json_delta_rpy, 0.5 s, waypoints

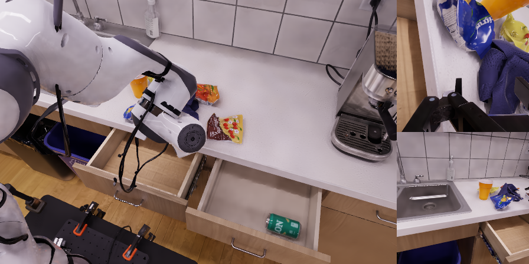R 535 -50 264, 58 53 -61, 77 -13 62, 67. Camera 3 -385 942, 59 24 -77, 38 -92 0

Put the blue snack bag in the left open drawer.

{"arm": {"position": {"x": -47.9, "y": 68.0, "z": 6.0}, "rotation": {"roll": 3.0, "pitch": -4.7, "yaw": -8.0}, "grip": 0.76}}
